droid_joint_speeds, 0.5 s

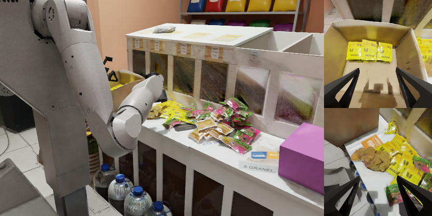R joints 9 -39 17 124 -2 -46 37, 445 -123 110, 44 55 -71, 84 -54 11, 90. L joints -20 36 -7 -136 57 46 -44, 444 253 172, 79 1 -62, 1 -100 0, 89. Camera -385 -1064 534, 65 68 -34, 72 -69 0

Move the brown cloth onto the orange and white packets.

[-0.59, -0.18, 0.57, -0.14, 0.23, 0.14, 0.45, 0.01, 0.00, 0.00, 0.00, 0.00, 0.00, 0.00, 0.00, 0.01]
